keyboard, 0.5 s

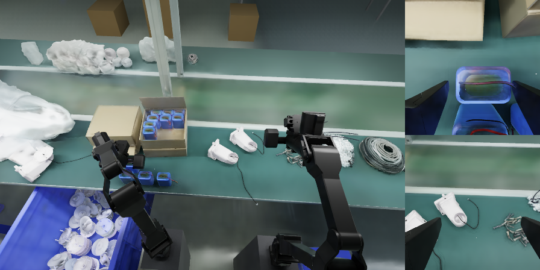R 306 575 456, 3 61 79, 100 -1 -3, 86. L -332 807 462, 4 92 38, 100 -3 -5, 69. Camera 876, 1 79 62, 100 -1 0

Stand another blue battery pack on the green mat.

L> d3 r41 w8
